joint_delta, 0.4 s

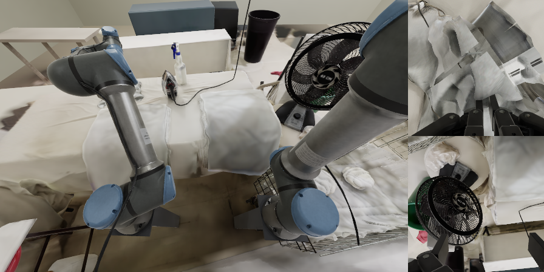R joints 1 -93 28 -23 -62 88, 261 -538 721, 47 3 -88, -3 100 2, 87. L joints -64 -145 -47 -71 104 -60, 810 613 95, 1 26 -97, 100 -7 -1, 9. Camera -49 3 660, 57 3 -82, 3 -100 -1

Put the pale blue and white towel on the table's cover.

L500496501503500499491
